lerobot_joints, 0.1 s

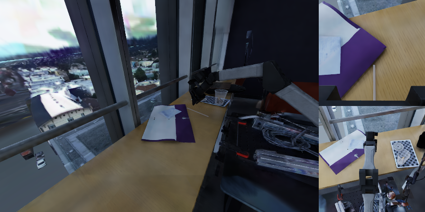R joints -14 144 132 -38 3 4, 588 -155 73, 61 -20 -76, -32 -95 -1, 36. Camera 350 599 412, 56 -72 -41, -81 -59 -7
{"j1.pos": -14.3, "j2.pos": 143.9, "j3.pos": 131.5, "j4.pos": -37.6, "j5.pos": 2.6, "j6.pos": 3.7, "grip.pos": 48}

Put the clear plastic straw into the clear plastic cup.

{"j1.pos": -14.6, "j2.pos": 151.6, "j3.pos": 136.8, "j4.pos": -39.8, "j5.pos": 2.4, "j6.pos": 3.4, "grip.pos": 48}
